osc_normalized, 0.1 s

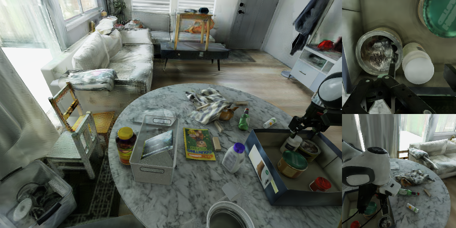R 411 -283 115, -2 0 -100, 60 80 -1, 72. Camera 366 465 595, 61 -49 -63, -60 -80 5

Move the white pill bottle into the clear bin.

[0.000, -0.001, -0.019, 0.000, 0.000, 0.000, -0.63]
